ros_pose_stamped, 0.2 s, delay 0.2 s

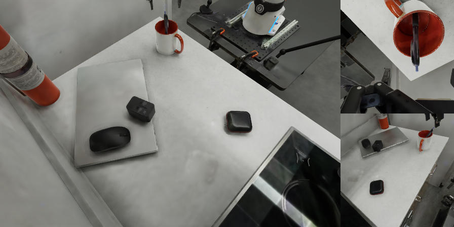R 465 -152 149, -15 -21 -96, 81 -58 0, 83. Camera 861 312 530, -32 -35 -88, -74 67 0
pose: {position: {x: 0.4646, y: -0.1516, z: 0.1492}, orientation: {x: 0.881, y: 0.454, z: -0.118, w: 0.060}}
gripper: {position: 0.0834}

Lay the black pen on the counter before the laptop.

pose: {position: {x: 0.4634, y: -0.1520, z: 0.1357}, orientation: {x: 0.893, y: 0.431, z: -0.119, w: 0.057}}
gripper: {position: 0.0432}
